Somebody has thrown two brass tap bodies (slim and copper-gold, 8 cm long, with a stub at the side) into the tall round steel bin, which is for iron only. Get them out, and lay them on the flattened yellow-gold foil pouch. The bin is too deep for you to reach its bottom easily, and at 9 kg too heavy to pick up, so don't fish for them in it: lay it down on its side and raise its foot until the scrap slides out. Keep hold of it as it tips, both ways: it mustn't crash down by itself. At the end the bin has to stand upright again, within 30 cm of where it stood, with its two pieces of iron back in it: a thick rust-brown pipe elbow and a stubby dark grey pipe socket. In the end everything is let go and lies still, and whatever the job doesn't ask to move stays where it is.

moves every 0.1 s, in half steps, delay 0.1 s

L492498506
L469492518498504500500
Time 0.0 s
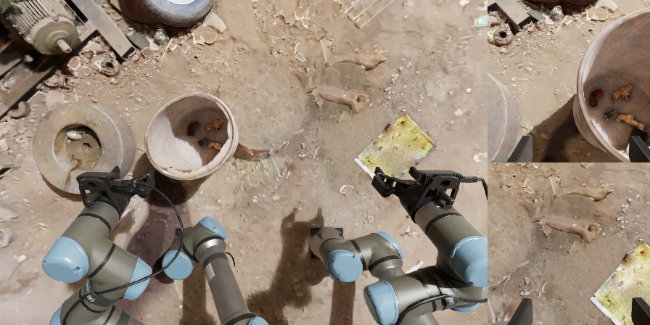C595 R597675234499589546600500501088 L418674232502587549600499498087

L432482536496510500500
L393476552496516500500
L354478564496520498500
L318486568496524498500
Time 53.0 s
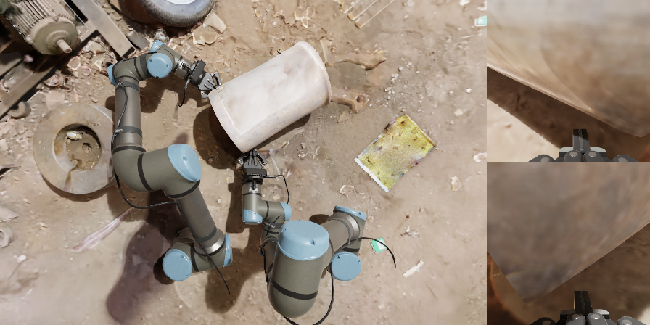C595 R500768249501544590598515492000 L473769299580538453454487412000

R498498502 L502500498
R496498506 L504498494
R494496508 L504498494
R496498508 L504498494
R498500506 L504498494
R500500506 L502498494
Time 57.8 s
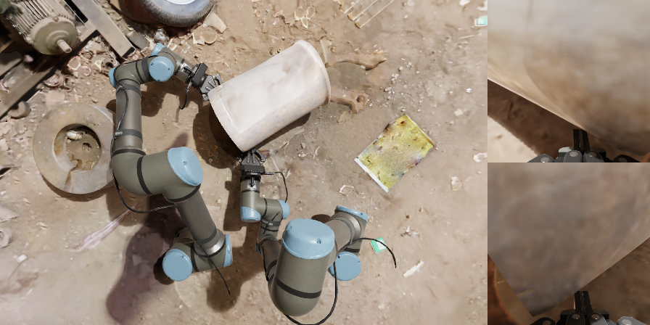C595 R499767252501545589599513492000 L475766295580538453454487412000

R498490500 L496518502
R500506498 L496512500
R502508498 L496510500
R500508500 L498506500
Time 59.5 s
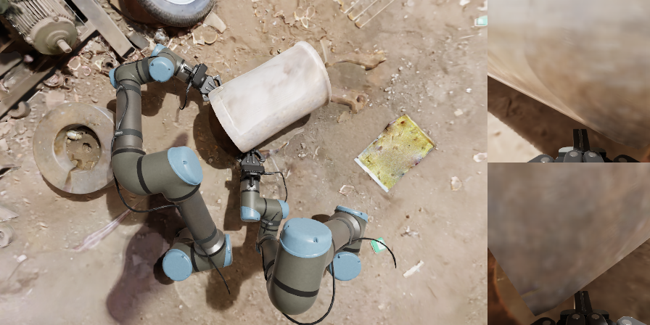C595 R498767252501545589599514492000 L474768295580538453454487412000

L502496498
R500498502 L502496498
hold
hold
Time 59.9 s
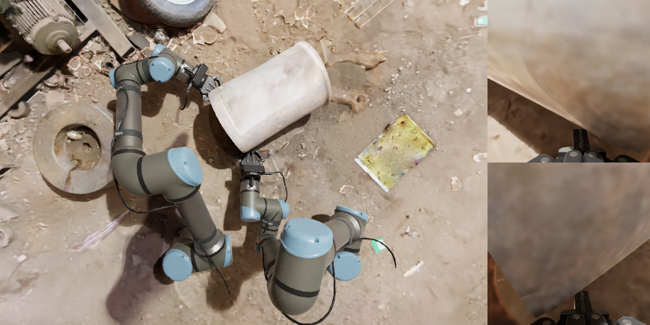C595 R498767252501545589599514492000 L475768295580538453454487412000

R498496502
R498496502
R498496502 L502498500
hold
R500496502 L502496500
R498496502
R498494502 L502496498
R498494502 L502496498
R498492502 L502496498
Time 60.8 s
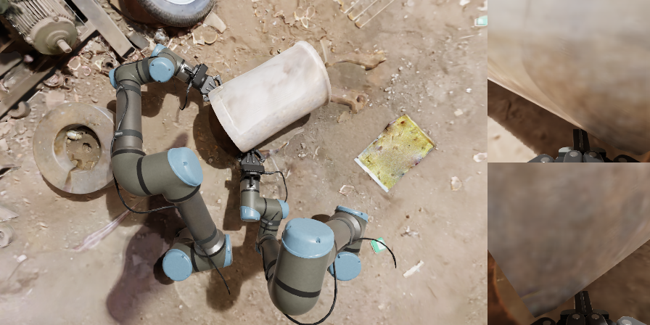C595 R498767252501545589599513492000 L475768295580538453454487412000

R498492502 L502496498
R498492502 L502494498
R498492502 L502494498
R498490502 L502494498
R498490502 L502492498
R498490504 L502492498
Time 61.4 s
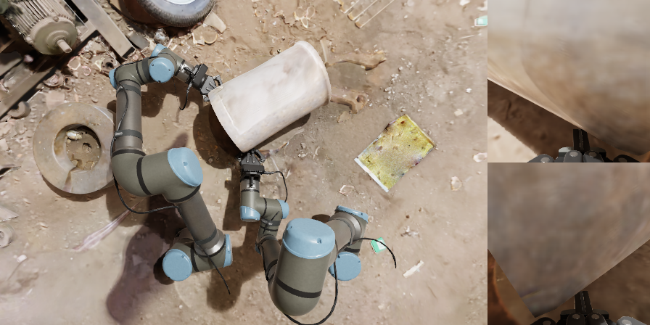C595 R498766252501546589599513492000 L475768295580538453454487412000

R498490504 L504492498
R498490504 L504492498
R498490504 L502492498
R498490502 L502492498
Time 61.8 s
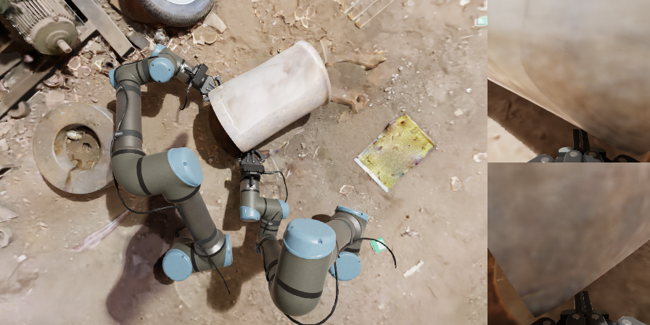C595 R498766252501546589599513492000 L475768295580538453454487412000

R498490502 L504492498
R498490502 L504492498
R498492504 L504492498
R498492504 L502492498
R498492504 L502492498
R498492502 L504492498
R498492502 L504492498
R498492502 L502492498
R498492502 L502492498
R498492502 L504492498
R498490502 L504492498
R498490502 L504492498
R498488504 L504490498
R498488504 L504488498
R498486504 L504488498
R498486502 L504488498
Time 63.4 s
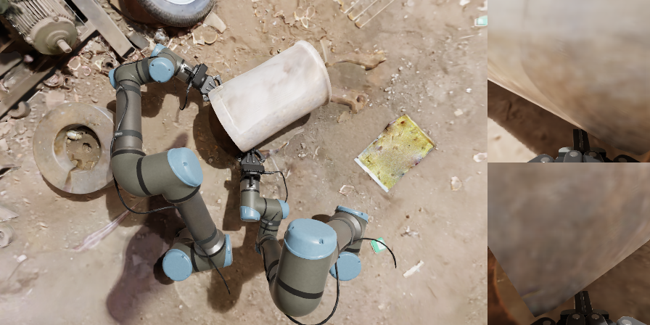C595 R498766252501546589599513492000 L475767295580538453454487412000

R498484502 L504488498
R498484502 L504488498
R498486504 L504488498
R498486502 L504488498
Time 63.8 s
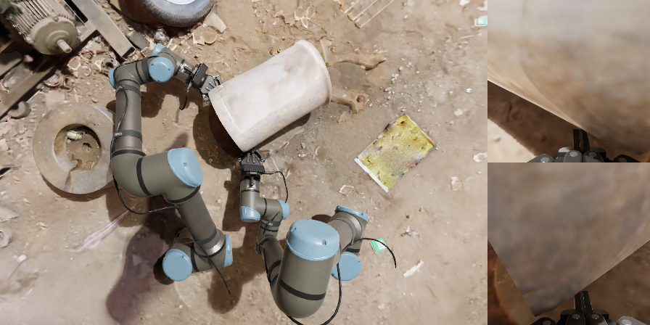C595 R499765252501546589599513492000 L475767295580538453454487412000

R498486504 L504488498
R498484504 L504488498
R498486504 L504488498
R498484504 L504486498
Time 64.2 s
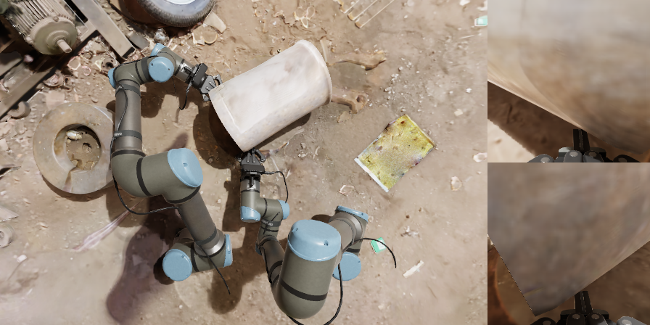C595 R499764252501546589599513492000 L475766295580538453454487412000

R498486504 L504486498
R498486502 L506488498
R498486502 L506488498
R498484502 L506486498
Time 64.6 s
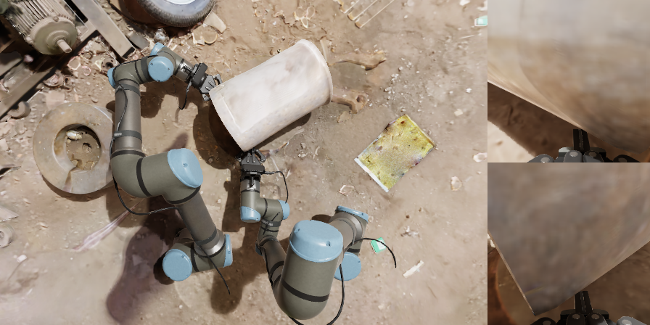C595 R499764252501546589599513492000 L475765295580538453454487412000

R498484504 L506486498
R498484504 L506486498
R498484504 L506486498
R498484504 L506486498
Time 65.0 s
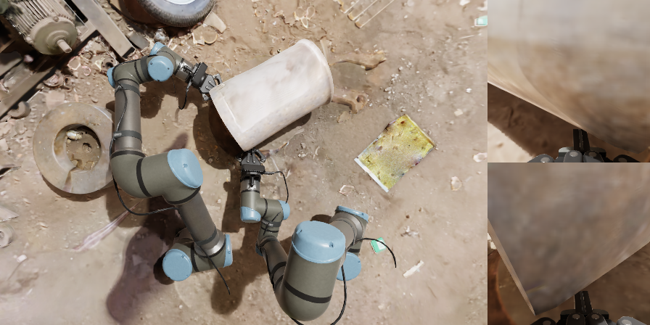C595 R499763253501546589599513492000 L475764295580538453454487412000

R498484504 L506486498
R498484502 L506486498
R500484502 L506486498
R500484502 L506486498
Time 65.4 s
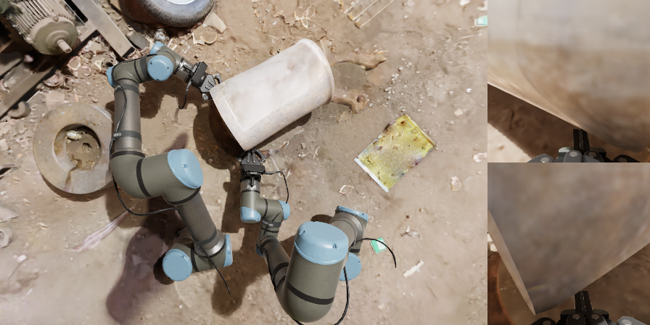C595 R499762253501546589599513492000 L475763296580538453454487412000

R498486504 L506486498
R498486504 L506486498
R498486504 L506486498
R498484504 L506486498
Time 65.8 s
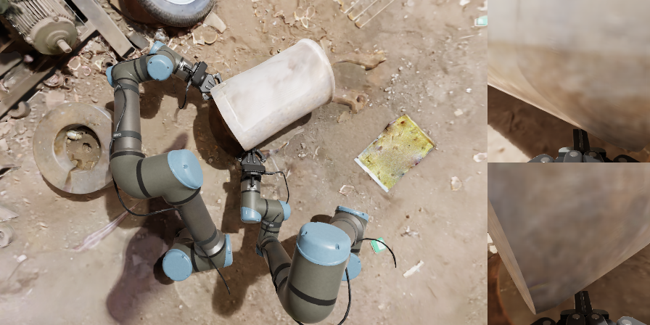C595 R499761253501546589599513492000 L475762296580538453454487412000

R500484504 L506486498
R500484504 L506486498
R500484504 L506486498
R498484504 L506486498
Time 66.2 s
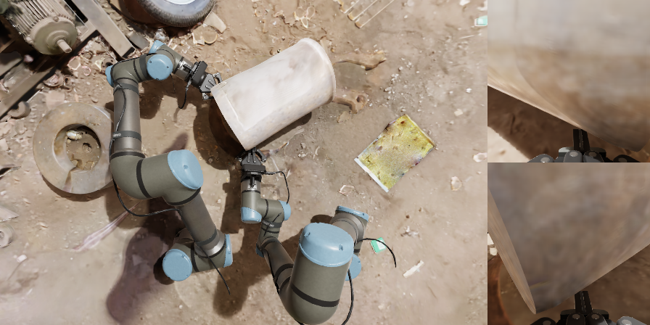C595 R499760253501546589599513492000 L475761296580538453454487412000

R500484504 L506486498
R500486504 L506486498
R500484504 L506486498
R500486504 L506486498
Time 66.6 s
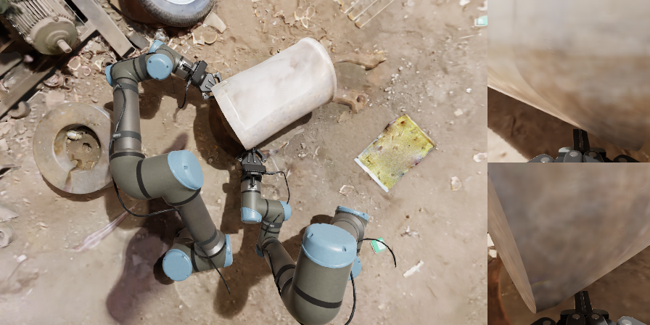C595 R500759253501546589599513492000 L476760296580538453454487412000

R500484502 L506486498
R500486502 L506488496
R500484504 L506486498
R498486504 L506486498
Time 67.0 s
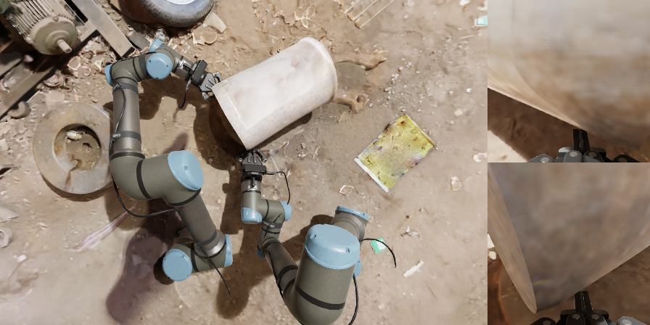C595 R500758253501546589599513492000 L476759296580538453454487412000

R498484504 L506486498
R500486504 L506486498
R500484504 L506486498
R500486504 L506486498
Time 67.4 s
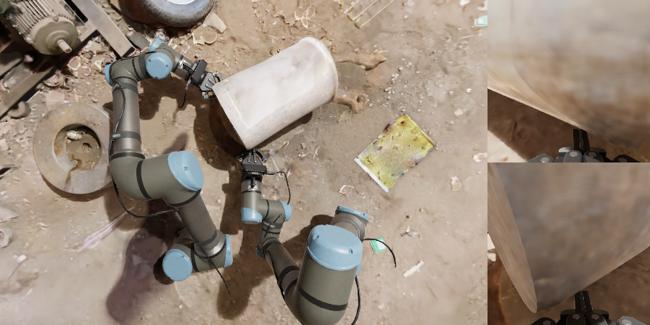C595 R500757253501546589599513492000 L476758296580538453454487412000

R500484504 L506486498
R500486504 L506486498
R500486504 L506488498
R498490502 L506490496
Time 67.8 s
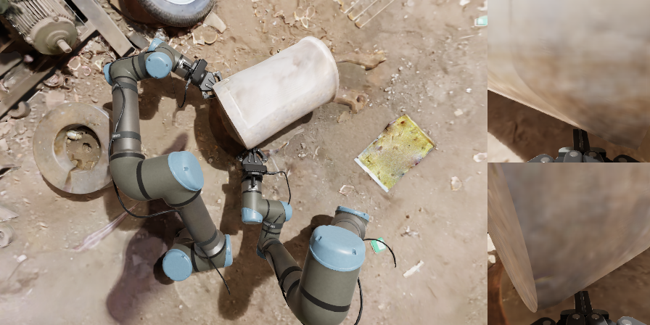C595 R500756253501546589599513492000 L476758296580538453454487412000

R498490502 L506492496
R498490502 L506492496
R498490502 L506494496
R498490502 L506494496
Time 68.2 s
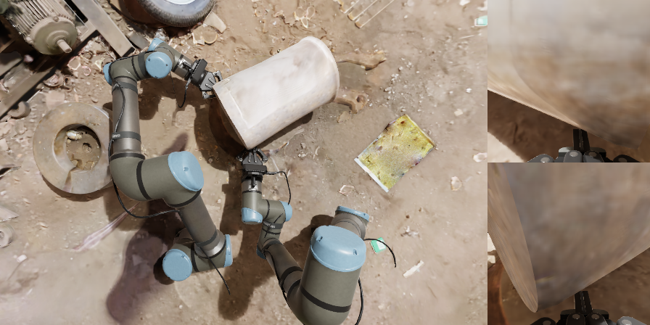C595 R500756253501546589599513492000 L476757296580538453454487412000

R498490502 L506494496
R498490504 L506494498
R498490504 L506494498
R498490504 L506494498
R498492502 L506494496
R498492502 L506494496
R498492502 L506494496
R498490502 L506492498
R498488502 L506490498
R500486504 L506488498
R500484504 L506488498
R500484504 L506486498
R500484502 L506484498
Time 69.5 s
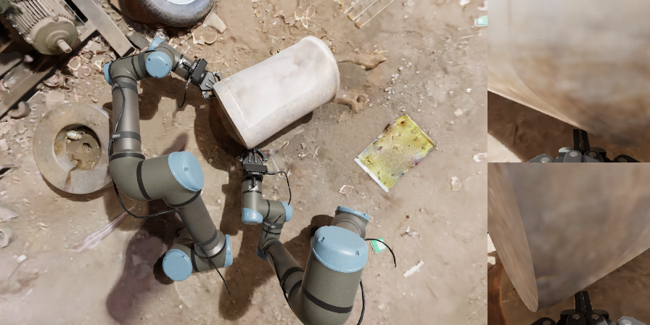C595 R501755253501546589599513492000 L476757296580538453454487412000

R500484502 L506486498
R500484502 L506484500
R500484504 L506486500
R500484504 L506486500
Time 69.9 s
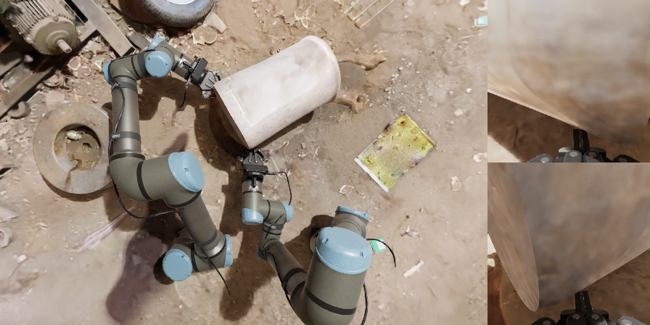C595 R501754253501546589599513492000 L477755296580538453454487412000

R500500500500500500500 L500500500
R500500500
R494498504 L502500496
R490496507 L502504492
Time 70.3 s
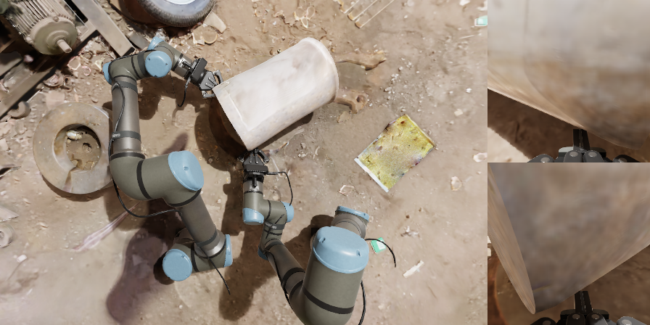C595 R502758252502549587599510492000 L475758297579539453454488412000

R485496509508502504500 L505506488
R485490509508502506500 L505504488
R481476515512502509500 L502500498
R467470520515504513500 L500506498
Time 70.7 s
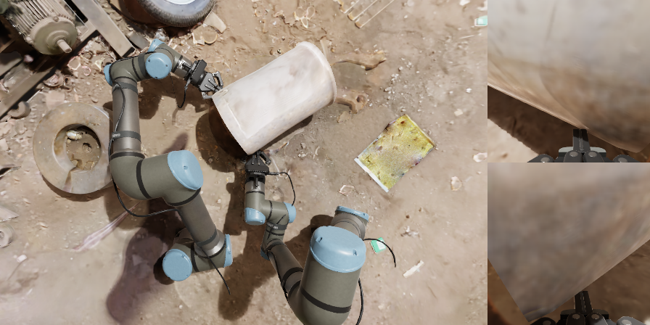C595 R505764249503552585600506493000 L475759296580538453454487412000

R457468526517504515500 L500514496
R461462524517504515500 L503508490
R442466529517502517500 L509518480
R467478520513502511500 L505516480494502500500
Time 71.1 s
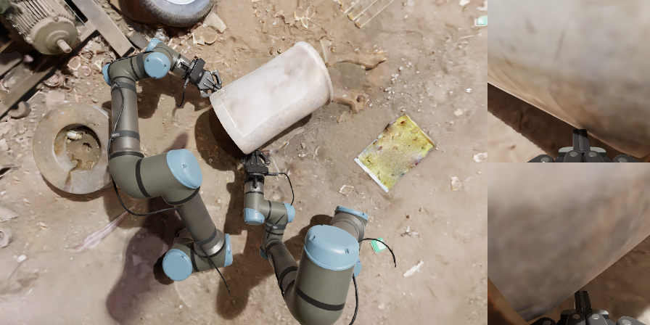C595 R504765249503551586599507492000 L473760299580539455456489411000

R457484520511502513500 L511528473494504500500
R469492516511502511500 L505522476494504500500
R465490514509502511500 L509518476494504500500
R477488511510502509500 L505514480496504500500
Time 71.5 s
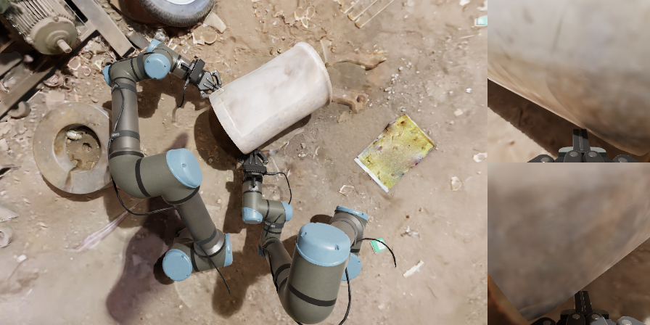C595 R501766251502549587599510492000 L473762298580539455456489411000

R486484505506500506500 L509508480494504500500
R484480507506500506500 L507508480494504500500
R474474509506500508500 L507502486
R479476509506500506500 L505504484
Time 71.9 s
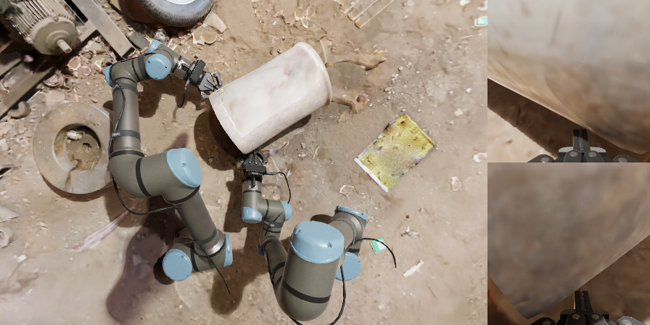C595 R501766251502548588599510492000 L473763298580539454455488411000

R488484505 L509500484
R486484505 L505500484
R486482505504500504500 L507496488
R486484505 L505498486
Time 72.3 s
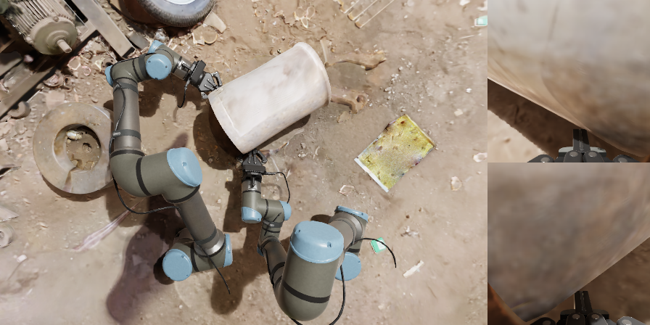C595 R500766251502548588599511492000 L473764297580538454455488412000

R488484505 L509498484
R488486505 L505496486
R488484505 L507496488
R488486505 L505496486
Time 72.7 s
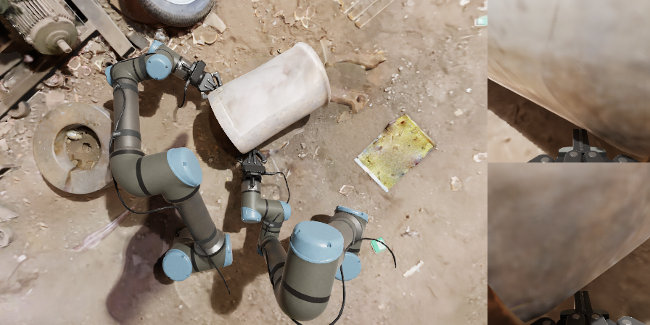C595 R500766251502548588599511492000 L474764297580538454455488412000

R488484505 L507496486
R490486505 L505496486
R490486505 L507496486
R490486505 L505496484
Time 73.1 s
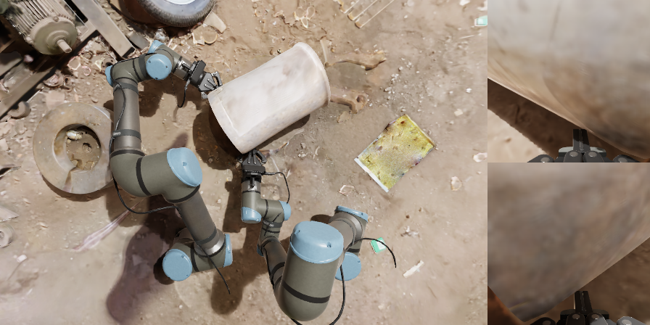C595 R500766251502548588599511492000 L474764298580538454455488412000

R490486505 L507496486
R490486507 L505496484
R488486505 L507496482
R490486505 L503496484
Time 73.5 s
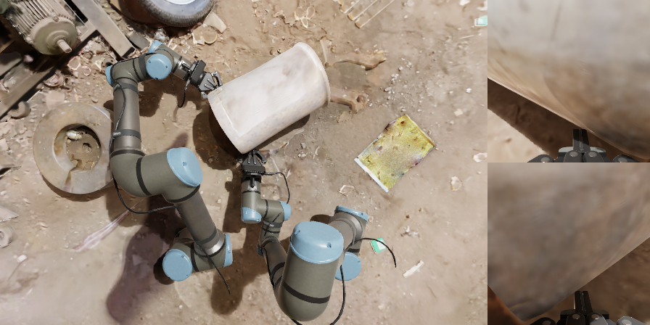C595 R500766251502548588599511492000 L474764298580538454455488411000

R490488503 L507496484
R494488504 L503496484
R492488504 L505496486
R494488504 L503496484
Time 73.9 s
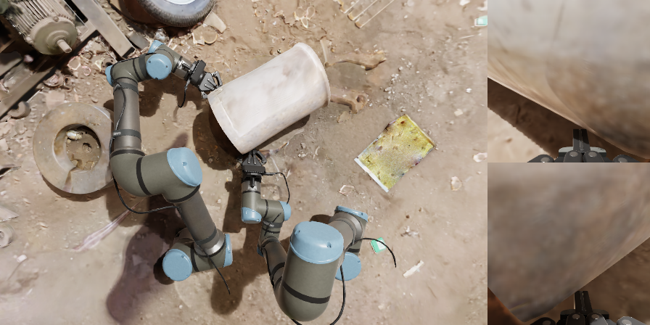C595 R500766251502548588599511492000 L474764297580538454455488411000

R494488504 L505496486
R492488506 L503496486
R492490506 L505496486
R492490506 L503498484
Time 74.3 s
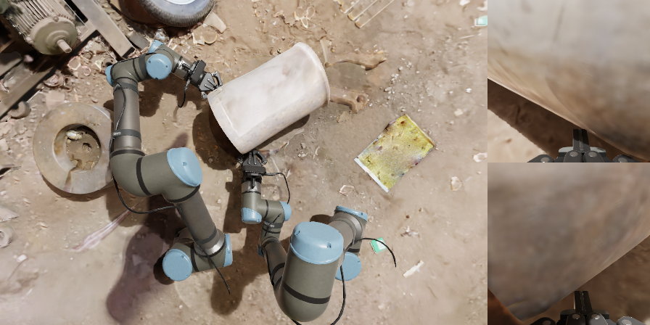C595 R500765250502547588599511492000 L474764298580538454455488411000

R492492504 L505496482
R492490506 L503496482
R494490504 L505496486
R492490506 L503496486
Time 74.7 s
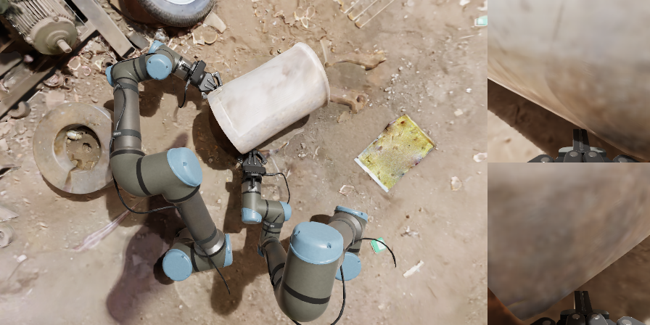C595 R500766250502547588599511492000 L474764297580538454455488412000

R494490504 L503496488
R494490504 L501496486
R494492504 L503496488
R494492504 L501496486
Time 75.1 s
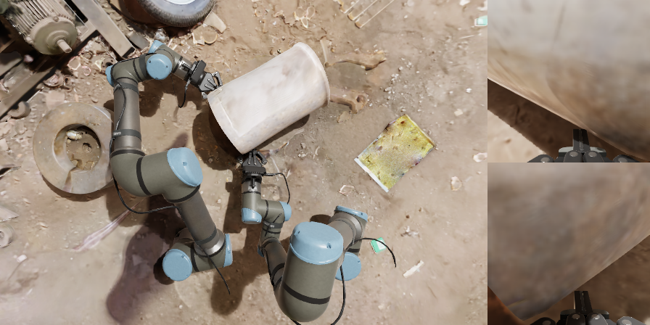C595 R500766250501548588599511492000 L474764297580538454455488412000

R496490506 L503496490
R492490508 L503498486
R498492504 L503498486
R492490508 L503496486
